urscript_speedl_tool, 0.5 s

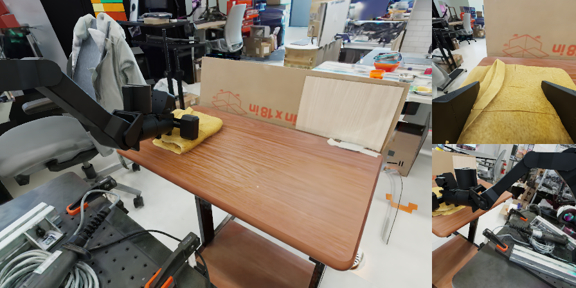R -117 309 637, 46 29 84, 87 1 -49, 86. Camera 341, -3 53 85, 100 6 0

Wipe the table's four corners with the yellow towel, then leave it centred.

speedl(in_tool([-0.017, -0.006, -0.054, 0.00, 0.00, 0.00]), a=5)
rq_move(0)
